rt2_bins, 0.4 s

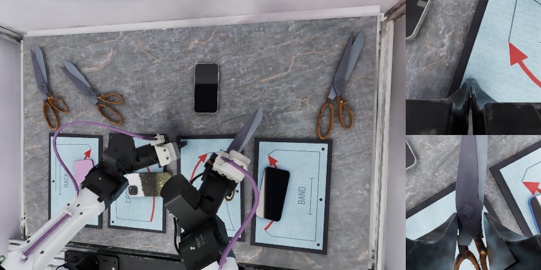R 376 -157 91, 68 -35 -65, -48 -88 -3, 31. L 409 -17 25, 28 -80 -53, -94 -33 0, 0. Camera 456 -199 681, -3 19 -98, 1 -98 -19

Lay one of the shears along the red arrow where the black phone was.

0 92 156 123 126 130 145 216 128 128 128 128 128 128 255
